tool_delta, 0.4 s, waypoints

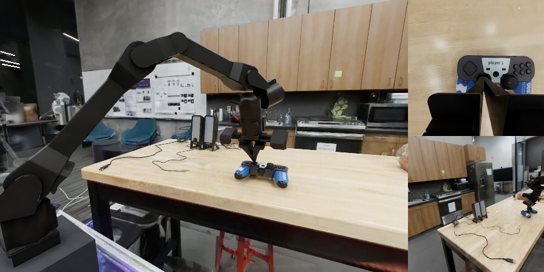R 151 174 564, 19 93 33, 87 -1 -49, 0. Camera 242, 0 18 98, 100 1 0

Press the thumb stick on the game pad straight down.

R505498476500500500551
